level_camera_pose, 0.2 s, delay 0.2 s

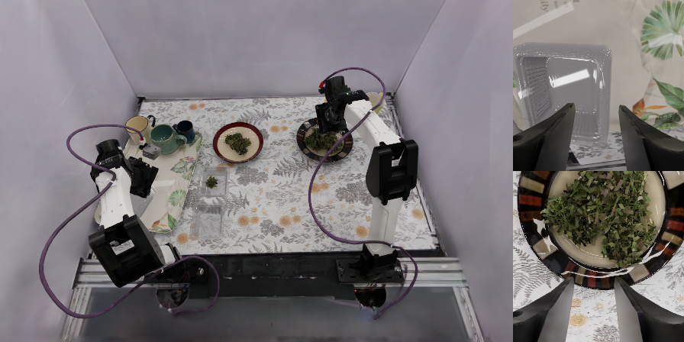R 239 816 649, -4 88 46, 99 -4 15, 36. L -395 820 427, 1 90 43, 92 16 -36, 40. Camera 944, -2 86 51, 100 2 0
R560704412496588546599496515036 L401705357501590543592516464040

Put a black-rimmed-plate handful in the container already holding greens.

R572714410477588542587500548051
